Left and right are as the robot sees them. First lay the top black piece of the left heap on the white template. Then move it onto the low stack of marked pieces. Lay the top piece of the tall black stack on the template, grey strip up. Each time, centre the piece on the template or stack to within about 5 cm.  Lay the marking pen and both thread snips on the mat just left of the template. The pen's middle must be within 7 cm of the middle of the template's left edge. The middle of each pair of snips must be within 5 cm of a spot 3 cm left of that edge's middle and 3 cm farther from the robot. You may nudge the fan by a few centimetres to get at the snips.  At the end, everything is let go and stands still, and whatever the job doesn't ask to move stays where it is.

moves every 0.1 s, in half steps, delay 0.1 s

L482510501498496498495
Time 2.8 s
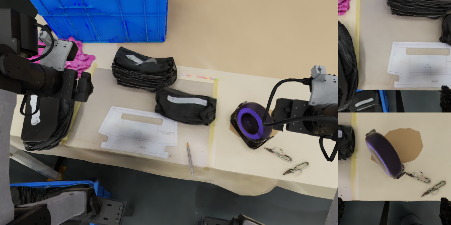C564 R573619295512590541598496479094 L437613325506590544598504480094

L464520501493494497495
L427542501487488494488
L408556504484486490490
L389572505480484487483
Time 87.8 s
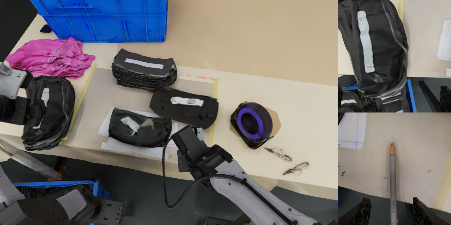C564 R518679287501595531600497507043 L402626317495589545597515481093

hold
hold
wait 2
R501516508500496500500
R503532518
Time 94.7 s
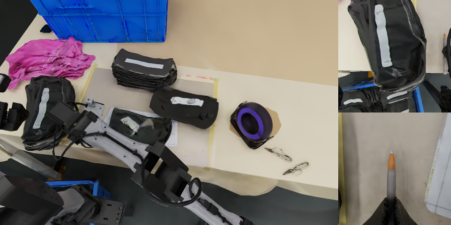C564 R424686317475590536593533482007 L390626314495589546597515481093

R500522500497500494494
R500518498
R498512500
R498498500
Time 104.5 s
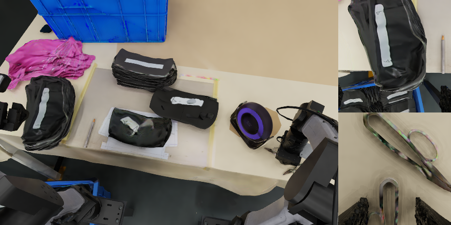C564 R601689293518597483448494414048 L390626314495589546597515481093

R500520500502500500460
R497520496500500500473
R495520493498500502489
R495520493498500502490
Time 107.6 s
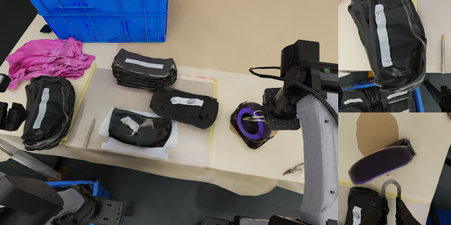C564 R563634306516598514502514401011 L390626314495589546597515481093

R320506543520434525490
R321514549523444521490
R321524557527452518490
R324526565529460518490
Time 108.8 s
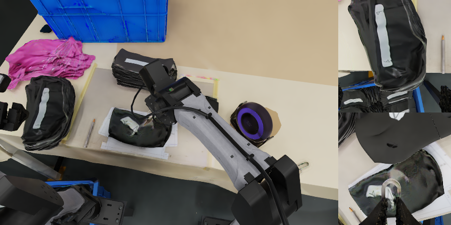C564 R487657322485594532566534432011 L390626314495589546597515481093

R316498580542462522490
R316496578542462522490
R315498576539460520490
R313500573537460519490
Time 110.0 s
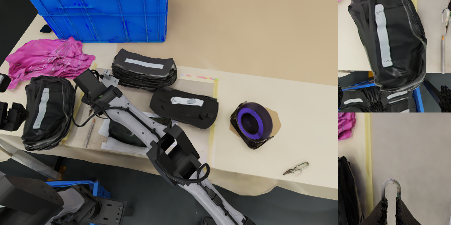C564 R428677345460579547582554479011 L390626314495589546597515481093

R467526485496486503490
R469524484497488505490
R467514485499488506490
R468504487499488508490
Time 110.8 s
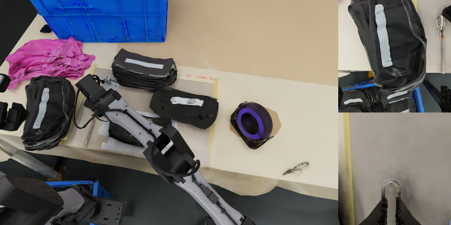C564 R428687345463582544584549478011 L390626314495589546597515481093

R466486489501488510490
R464484489501488510490
R464484489501488510490
R466484489502488512490
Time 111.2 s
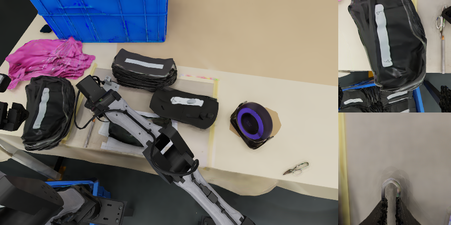C564 R428688345463582543585549478011 L390626314495589546597515481093

R470488488501490510490
R477488493503494508490
R486490500503496506490
R493492505
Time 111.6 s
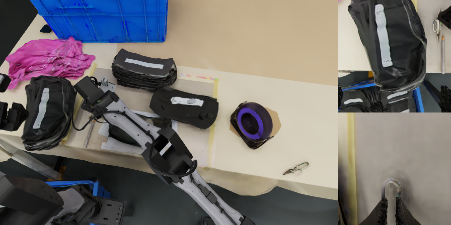C564 R424687342459582541584551482011 L390626314495589546597515481093

R499492506
R501494508
R503496506
R505498505
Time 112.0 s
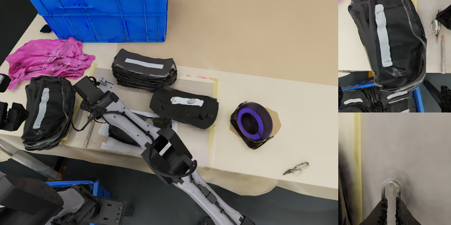C564 R423686342458581541583552483011 L390626314495589546597515481093

R505498503
R505498503
hold
R502500502500502500514
R502498500500502500512
R502498500500502500510
hold
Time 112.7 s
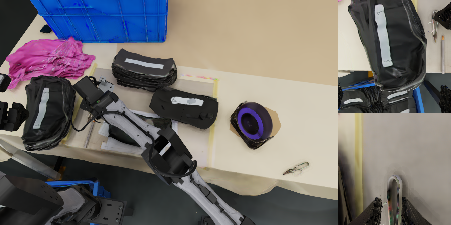C564 R423686342457580541583553483023 L390626314495589546597515481093

hold
hold
R500478502502502502500
R498454502505502505500
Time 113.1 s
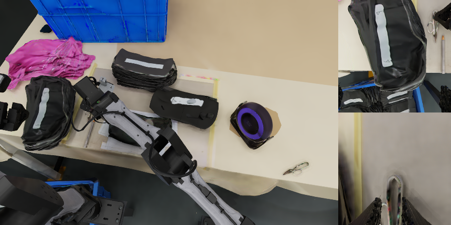C564 R423687342458581541583553483023 L390626314495589546597515481093

R499436504507502509500
R501420506510502511500
R505406503512502512500
R507394505514502514500
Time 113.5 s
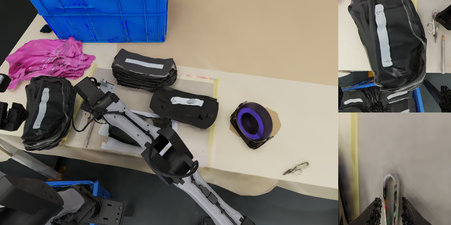C564 R424686342458581541584552483023 L390626314495589546597515481093

R524396498510504511500
R538404496505506507500
R571416487500508500500
R597424483495510497500
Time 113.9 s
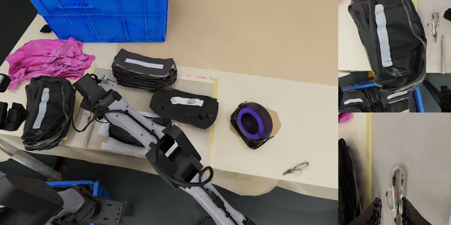C564 R428678339457580542583554483023 L390626314495589546597515481093

R629426472491512493506
R645422466491514491506
R653426457488512490506
R654432448486512488500
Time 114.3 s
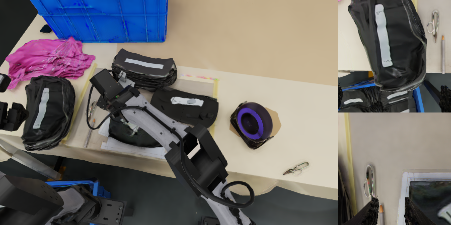C564 R448670335464584541584548475029 L390626314495589546597515481093

R655442442481510485505
R658452436479508483500
R660458431477506481505
R663462425475506482500
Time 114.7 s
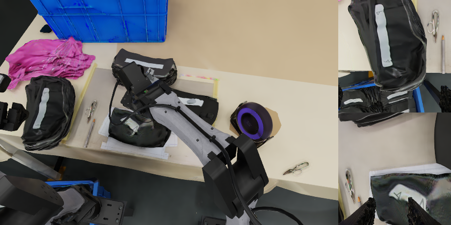C564 R472661330473588539584541465035 L390626314495589546597515481093

R662462423475504480500
R662464419473504480500
R661466415471504480505
R661468411471504480505
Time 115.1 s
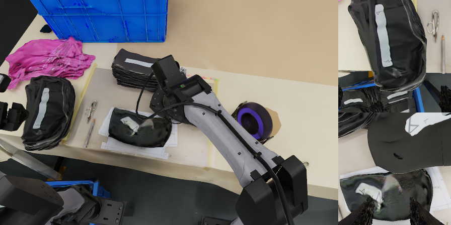C564 R497654323483593533584531456038 L390626314495589546597515481093

R660470407469502480506
R660470405469502480500
R657474403467502481505
R655478402467502481500
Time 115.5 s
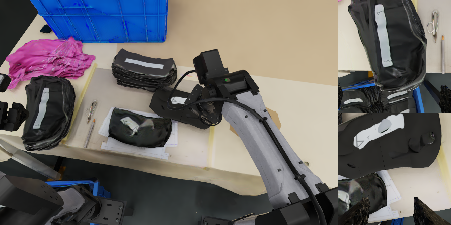C564 R523648316493596526582520447045 L390626314495589546597515481093

R653480402471508482500
R653480402477516483500
R653482404485524482500
R655488404487530480500
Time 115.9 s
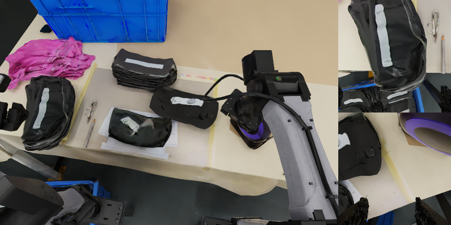C564 R549645308502598519576511436047 L390626314495589546597515481093

R654494408489532479500
R653496414489532479500
R652498418491532481500
R650496423493532481500
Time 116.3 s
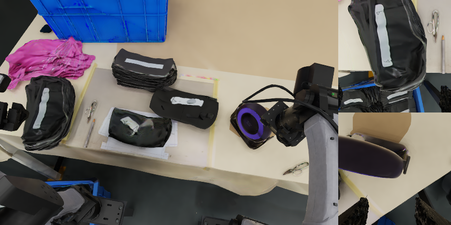C564 R575644298514598515560504420047 L390626314495589546597515481093

R647506429495536479500
R644516436497540478500
R624544449497530482500
R607566460496522486500
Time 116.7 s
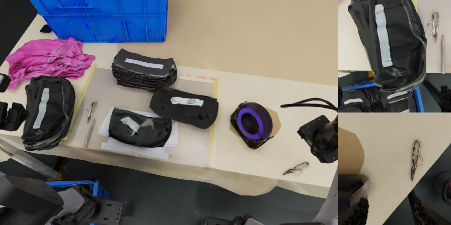C564 R598646288525596511540500408047 L390626314495589546597515481093

R573598477495508491500
R549614489495500493500
R530618498497498492500
R525616504499498492500
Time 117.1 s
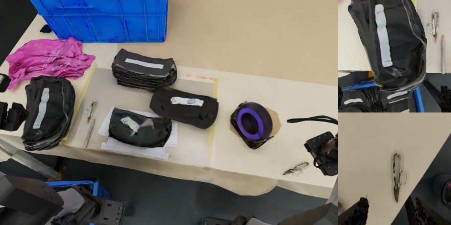C564 R608663282527596507533497406047 L390626314495589546597515481093

R524594509501498492500
R523574507501500492500
R521538507503500491500
R519516505501500494500
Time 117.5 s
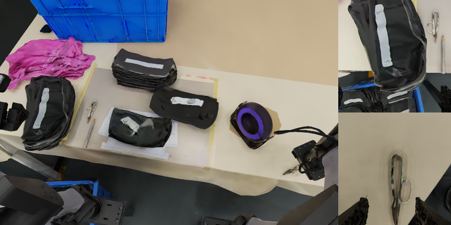C564 R609678283528596507534497406047 L390626314495589546597515481093

R512504500
R507504495
R503506491
R502506490
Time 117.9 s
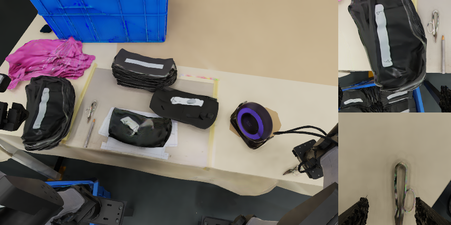C564 R610679284531595509534498406047 L390626314495589546597515481093

R502506490
R501504492
R499500494
hold
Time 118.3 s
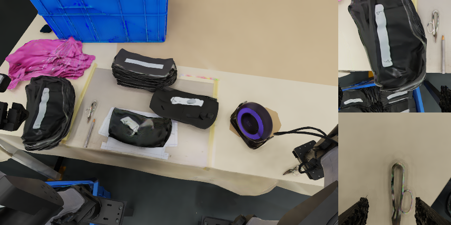C564 R611680283530595508534497406047 L390626314495589546597515481093

hold
hold
hold
hold
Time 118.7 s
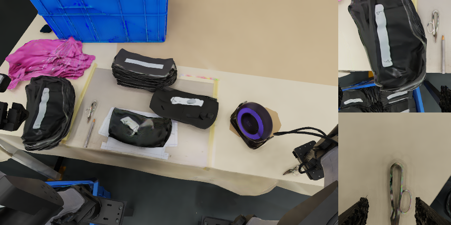C564 R611680283530595507534496406047 L390626314495589546597515481093

hold
hold
hold
R503498504
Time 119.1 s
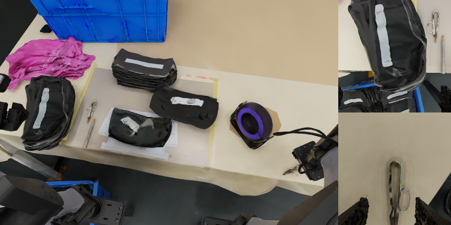C564 R610680283530595506534496406047 L390626314495589546597515481093

R503498504
R514512502
R527528502502498498500
R527544502
R523550507505498495500
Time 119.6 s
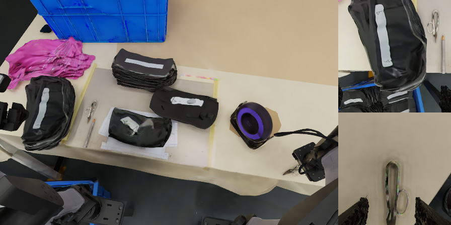C564 R612682282529596505534495406047 L390626314495589546597515481093

R511544508506498497500
R505542505
R505536505
R503534506506498497500
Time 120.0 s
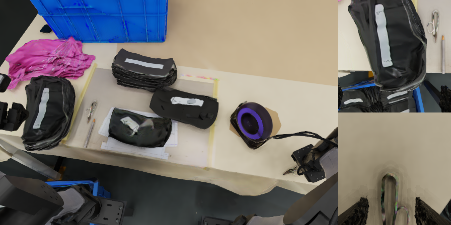C564 R614688282530595505534494406047 L390626314495589546597515481093

R499528504
R498520502
R494520501
R492520499
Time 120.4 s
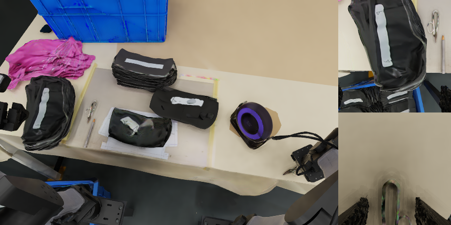C564 R615689283531595506534495406047 L390626314495589546597515481093

R491520497
R491520497
R491520497
R489520496
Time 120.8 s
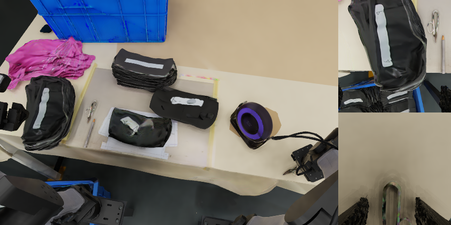C564 R615689283532594507534495406047 L390626314495589546597515481093

R489520496
R489520496
R489520496499500506460
R489520494499500506460
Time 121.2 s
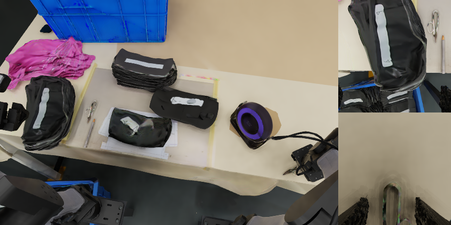C564 R615689284533594508534496406038 L390626314495589546597515481093

R487520494499500506473
R486520490497500507490
R486520490497500505491
R486520490497500505491
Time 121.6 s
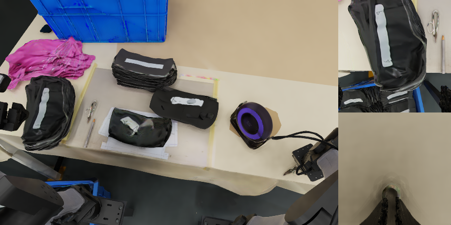C564 R616689284533594509535497406011 L390626314495589546597515481093

R488520490497500505491
R486520490497500507491
R486520490497500507491
R486520490497500507491
R486520490497500507491
R486520490497500507491
R486520490497500507491
R486520490497500507491
R486498490497500507491
R486474490497500507491
R486428490497500507491
R489382492
R496330499
R501300504505500495491
R476302502
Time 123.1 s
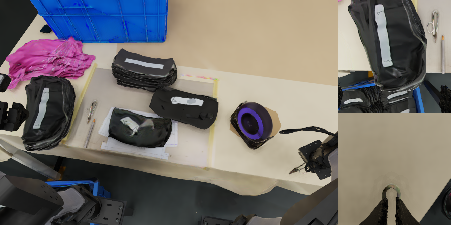C564 R616676284530595507534496406011 L390626314495589546597515481093

R447316496
R405346500495488509491
R374366511494478513491
R345400517494468517491
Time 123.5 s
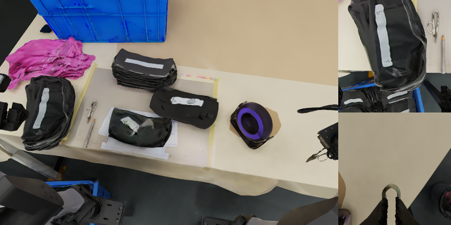C564 R612650288531595510539497408011 L390626314495589546597515481093

R331422521497464519491
R323448523499464520491
R322460529501464520491
R325464532505466519491
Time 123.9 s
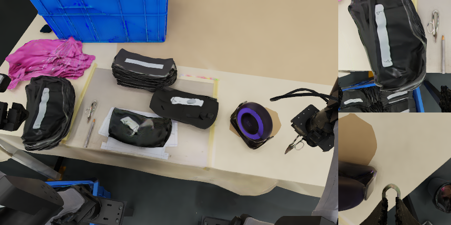C564 R588642295521597511560496420011 L390626314495589546597515481093

R327464536507468519491
R330466538509470519491
R332470540507472521491
R334484541507476521491
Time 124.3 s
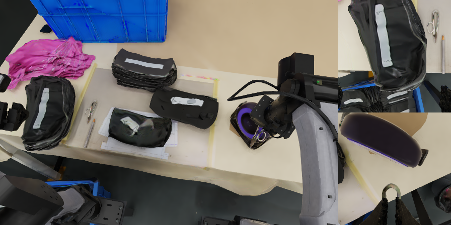C564 R561641302511598514578500437011 L390626314495589546597515481093

R337496545506480523491
R337506547511488523491
R338504555518494524491
R336506563524498525491
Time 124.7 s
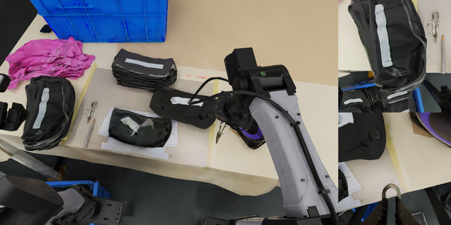C564 R536644307502599513587505450011 L390626314495589546597515481093

R336512567526500526491
R335516571527500528491
R335518571527500528491
R333518572525498529491
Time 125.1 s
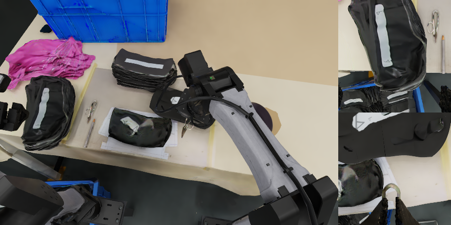C564 R512651314494598521589515457011 L390626314495589546597515481093

R329516572527498530491
R325506575529498532491
R324498577529496534491
R322492579531496534491
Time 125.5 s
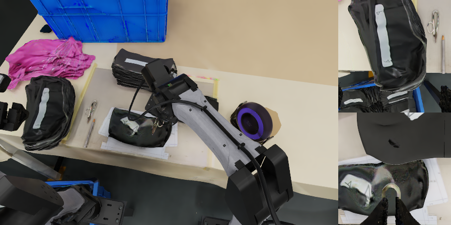C564 R488661322486595526590524462011 L390626314495589546597515481093

R322494579529496532491
R321496576529494532491
R321496574529494530491
R329494570527494530491
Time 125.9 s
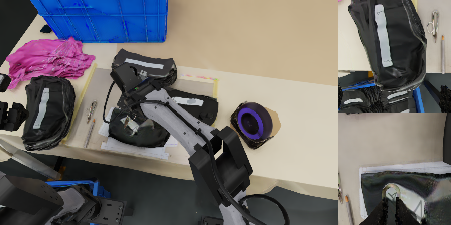C564 R463669331475591533589535470011 L390626314495589546597515481093

R332490568527494528491
R359488558524496527491
R384488548522496525491
R420490532515500518491
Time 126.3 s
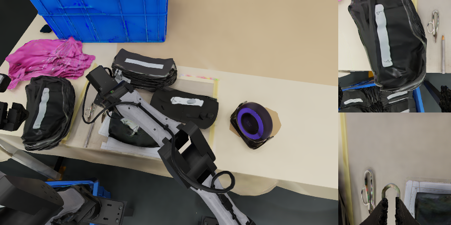C564 R440676340465585539586545478011 L390626314495589546597515481093

R439488527512502512491
R456496519507502509491
R469506509503502504491
R480512501
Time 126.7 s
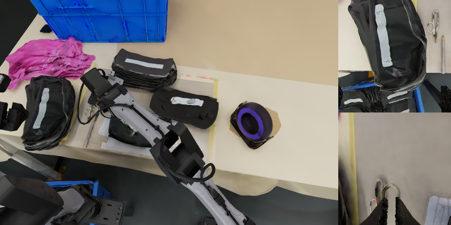C564 R433680343462583541585548480011 L390626314495589546597515481093

R482512499500502500491
R485506496
R485504496500504502491
R485502496
